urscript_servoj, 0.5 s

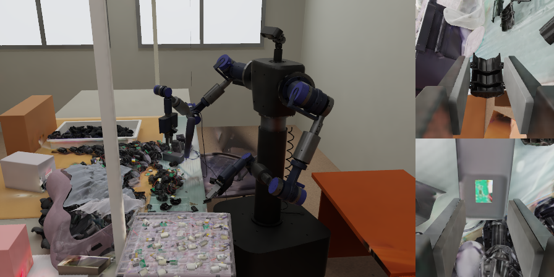R joints 130 -66 -95 -96 32 131 -106, 451 -344 114, 1 0 -100, 74 67 1, 29. L joints 63 74 -4 -98 32 121 -49, 433 297 71, 82 45 -35, -7 -54 -84, 24. Camera 940 1675 892, -32 -88 -34, -94 34 0
servoj([2.2716, -1.1567, -1.6623, -1.6689, 0.5626, 2.2946, -1.8460]) # right
rq_move(173) # right
servoj([1.0941, 1.2914, -0.0615, -1.7105, 0.5654, 2.1178, -0.8544]) # left
rq_move(187) # left

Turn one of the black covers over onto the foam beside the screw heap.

servoj([2.2668, -1.1562, -1.6597, -1.6635, 0.5659, 2.2906, -1.8487]) # right
rq_move(172) # right
servoj([0.9221, 1.3131, 0.3691, -1.7199, 0.5739, 2.1178, -0.1299]) # left
rq_move(194) # left
